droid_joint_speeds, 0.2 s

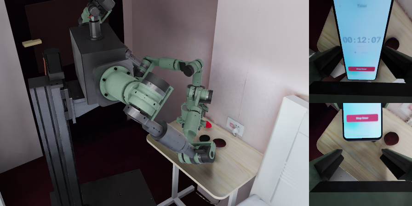R joints 134 -94 -119 -82 30 90 -3, 503 1 155, 21 34 -92, 83 -56 -1, 75. L joints 36 107 -52 -60 -27 103 -117, 560 86 157, 1 2 -100, 84 -55 -1, 74. Torso joints 688. Base. Camera -177 -1266 1290, 29 77 -56, 94 -35 0

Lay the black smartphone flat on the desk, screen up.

[0.07, -0.02, -0.02, 0.16, 0.00, -0.04, -0.03, 0.00, 0.00, 0.00, 0.00, 0.00, 0.00, 0.00, 0.00, 0.20, 0.000, 0.000, 0.000, 0.00]
